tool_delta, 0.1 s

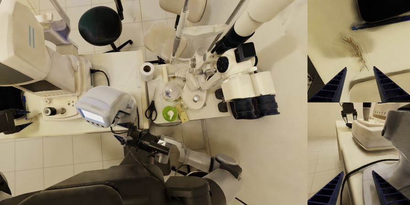R -215 710 -82, -94 21 26, 24 -12 96, 64. L -718 711 -13, 16 96 21, -12 -19 97, 59. Camera 761, -1 99 10, 100 1 0

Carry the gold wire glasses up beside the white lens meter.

R500500500500500500499 L509498496509504483499
